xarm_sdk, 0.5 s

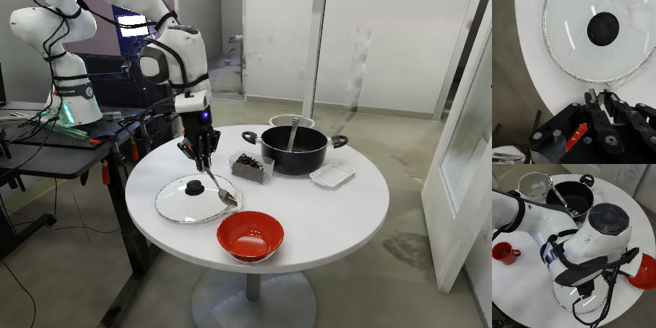R 599 -307 159, 9 -7 -99, 52 86 -1, 14. Camera 838 -971 549, -16 86 -48, 98 19 0
arm.set_servo_cartesian([599.0, -307.3, 159.2, -179.3, 6.7, 148.9])
arm.set_gripper_position(140)

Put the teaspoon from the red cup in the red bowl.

arm.set_servo_cartesian([644.8, -361.3, 121.1, -179.8, 9.7, 150.0])
arm.set_gripper_position(0)
